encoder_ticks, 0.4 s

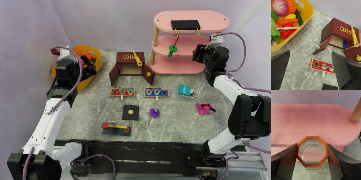R joints -2 94 63 24 -5 -1, 516 -302 253, 99 6 -11, 7 -100 1, 58. L joints -1 59 52 -12 -4 -24, 356 299 264, 94 5 -33, 18 -91 37, 85. Camera -144 44 846, 55 1 -83, 2 -100 1
2025,3114,2769,2317,1994,2032,58,2032,2724,2641,1906,2008,1777,85

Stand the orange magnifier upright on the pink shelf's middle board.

2024,3195,2867,2291,2000,2033,46,2032,2724,2641,1906,2008,1777,85
